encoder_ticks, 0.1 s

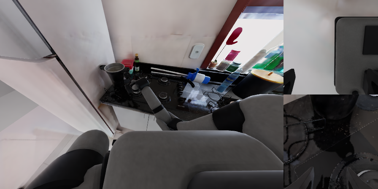R joints -4 -14 -37 -104 -16 68 -13, 564 160 89, 57 50 -65, 66 -75 1, 39. L joints 48 31 4 -107 14 42 0, 164 265 -324, 18 1 -98, 0 -100 -1, 89. Torso joints 696. Base. Camera 60 61 527, 70 -2 -72, -1 -100 2
1997,1888,1624,863,1869,2826,1899,39,2597,2396,2091,832,2213,2528,2051,89,696,0,0,2048

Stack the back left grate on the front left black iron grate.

2000,1881,1658,864,1863,2818,1910,40,2597,2396,2091,832,2213,2528,2051,89,696,0,0,2048
